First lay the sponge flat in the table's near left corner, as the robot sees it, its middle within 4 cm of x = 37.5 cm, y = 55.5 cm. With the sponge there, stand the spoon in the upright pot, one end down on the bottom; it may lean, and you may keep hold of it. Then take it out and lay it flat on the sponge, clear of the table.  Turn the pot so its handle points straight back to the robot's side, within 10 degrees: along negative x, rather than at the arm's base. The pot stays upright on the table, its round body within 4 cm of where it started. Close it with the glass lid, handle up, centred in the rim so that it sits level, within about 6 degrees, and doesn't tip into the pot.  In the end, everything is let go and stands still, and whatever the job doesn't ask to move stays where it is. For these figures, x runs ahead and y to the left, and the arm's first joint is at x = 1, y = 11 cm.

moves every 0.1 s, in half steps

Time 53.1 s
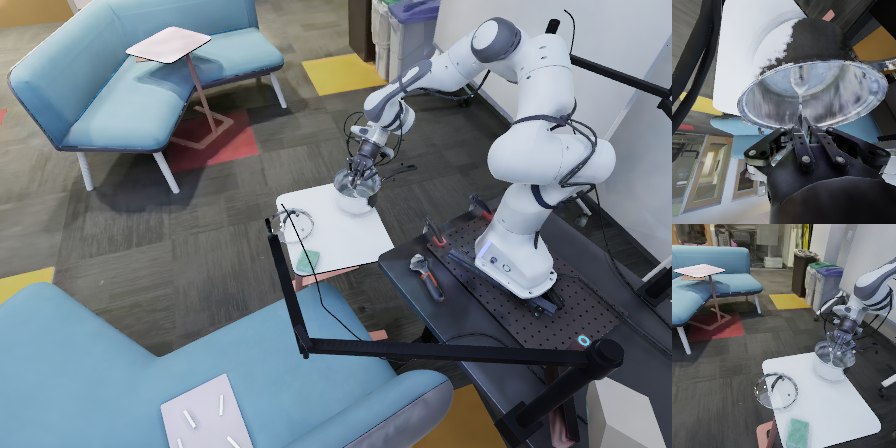C548 R514739509459572444581500441009e610610495

R506502499
R506502499
R506502499
R502474494
R498448489
R494404478509496494491
R491360469517494487491
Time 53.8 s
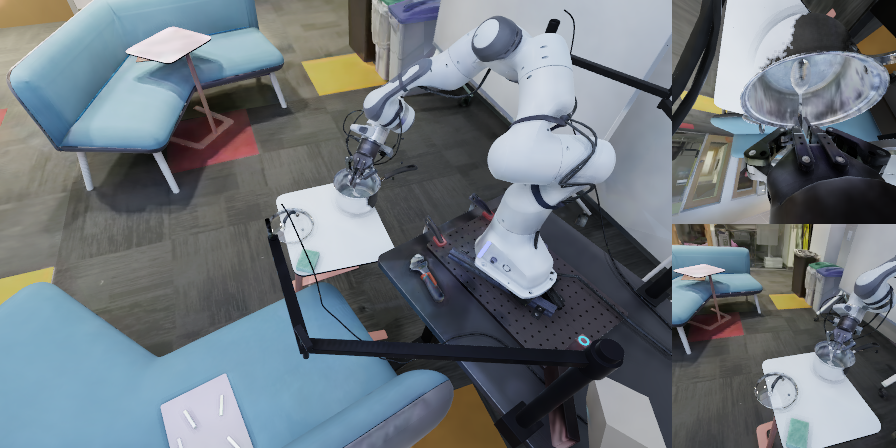C548 R513736508459572444581501442009e610607493

R486336448527490480491
R497366450523494479491
R500374438529492474491
R496414428532494474491
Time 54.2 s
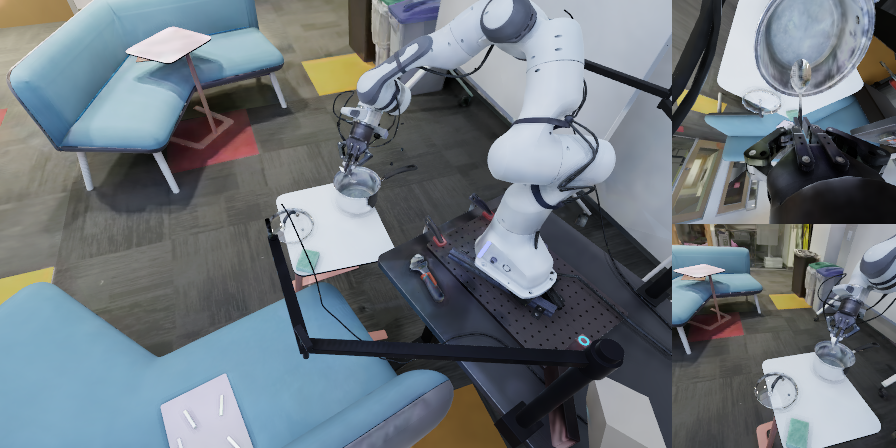C548 R508717503466579449585502447009e607590485

R487440416533494475491
R478458407535494476491
R476484408535494476491
R476502413537494477491
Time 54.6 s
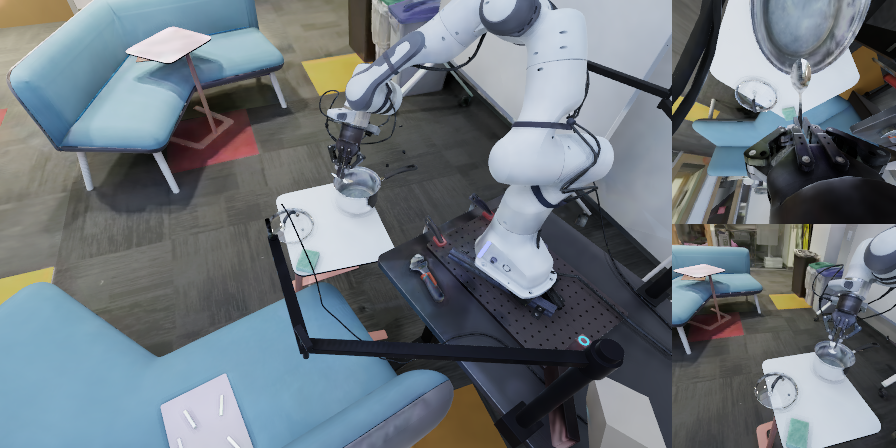C548 R502712490476587457587500451009e599580476

R477516419535496479491
R489514447529498484491
R487516451529498487491
R484520451531498488491
